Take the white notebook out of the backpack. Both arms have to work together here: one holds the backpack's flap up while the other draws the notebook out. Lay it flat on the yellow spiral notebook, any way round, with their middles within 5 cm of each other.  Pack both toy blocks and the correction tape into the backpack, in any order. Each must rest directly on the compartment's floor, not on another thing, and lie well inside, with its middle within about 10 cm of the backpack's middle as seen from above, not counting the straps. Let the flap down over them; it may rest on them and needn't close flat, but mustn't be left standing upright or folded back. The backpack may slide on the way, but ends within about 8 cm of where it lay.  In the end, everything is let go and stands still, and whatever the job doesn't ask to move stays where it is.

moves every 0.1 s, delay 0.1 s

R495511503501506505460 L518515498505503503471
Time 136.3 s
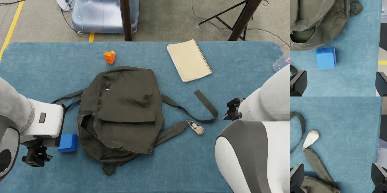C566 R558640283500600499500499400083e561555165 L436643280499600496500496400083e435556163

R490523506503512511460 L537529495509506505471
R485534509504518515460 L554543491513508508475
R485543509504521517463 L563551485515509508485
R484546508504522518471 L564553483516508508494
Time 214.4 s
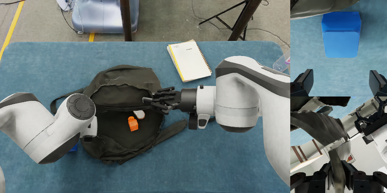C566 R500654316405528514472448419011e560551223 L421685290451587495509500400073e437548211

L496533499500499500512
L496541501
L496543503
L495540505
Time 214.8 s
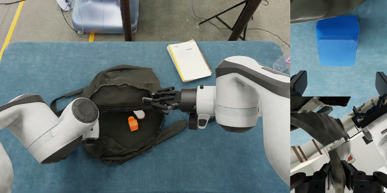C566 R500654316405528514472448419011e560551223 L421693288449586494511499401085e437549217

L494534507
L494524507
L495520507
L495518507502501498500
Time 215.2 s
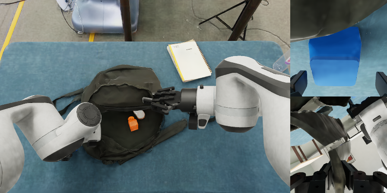C566 R500654316405528514472448419011e560551223 L420701288449586492512498401085e437552225

L496517506502501498500
L496517506502501498500
L496517505502501497500
L496516505502501497500
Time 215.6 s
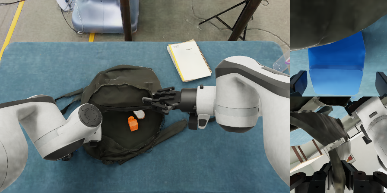C566 R500654316405528514472448419011e560551223 L420704288449585493512499401085e436553229

L496516505501501497500
L496513504501501497500
L497510505501502497500
L497508504502502497500
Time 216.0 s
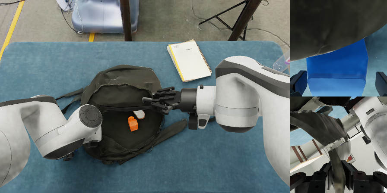C566 R500654316405528514472448419011e560551223 L420706288449586492513499401085e436554232

L497506504502502498500
L497505504502502498500
L497505503502501497500
L498505502
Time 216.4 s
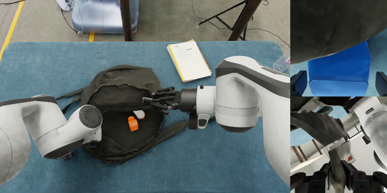C566 R500654316405528514472448419011e560551223 L419707289449586494512500401085e436554232

L498504501
L499502499
hold
hold
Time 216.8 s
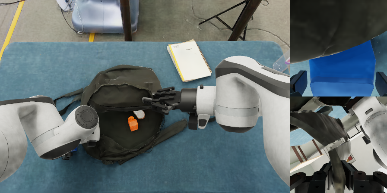C566 R500654316405528514472448419011e560551223 L418708290451587494512500401085e435555233

hold
hold
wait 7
L501499500500501501460
L501499500500501501460
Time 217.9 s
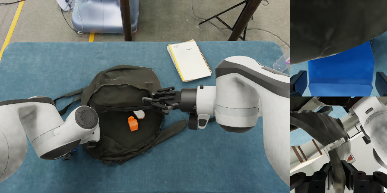C566 R500654316405528514472448419011e560551223 L419708289451587494512500401081e435555233

L501499500500501501460
L501499500500500500460
L500499500500500500460
L500499500500500500460
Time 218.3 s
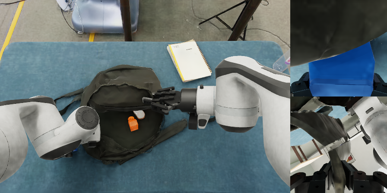C566 R500654316405528514472448419011e560551223 L419708289451587495511500401060e435554233

L499499500500500500460
L499499500500500500460
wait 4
L498476499
L496453499
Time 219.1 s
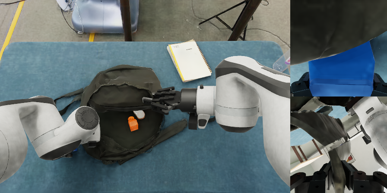C566 R500654316405528514472448419011e560551223 L419707290451587495511501401060e435553230

L495433497
L494420496
L502428495500509501490
L511442494499517501490
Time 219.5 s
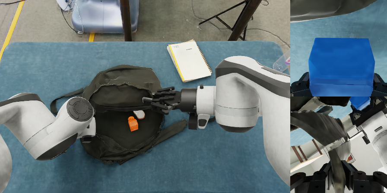C566 R500654316405528514472448419011e560551223 L417688292450587496510502401060e436549215

L523463494499526502490
L531479495498532502490
L536490498498537502490
L539495502499540502490
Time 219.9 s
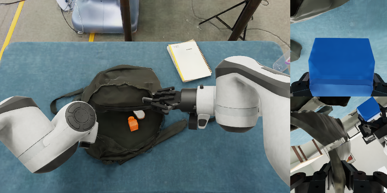C566 R500654316405528514472448419011e560551223 L425678292450586511481502402060e437547199

L541499503499541501490
L542500504499541501490
L546502503499542501490
L548504502499542501490
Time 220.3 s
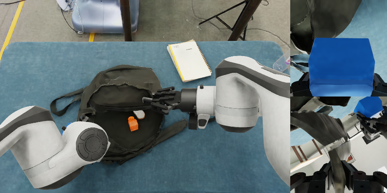C566 R500654316405528514472448419011e560551223 L440679294459585533439501421060e438548193

L552507500498542501490
L554510499498541500490
L553513503497540500490
L551517508496540500490
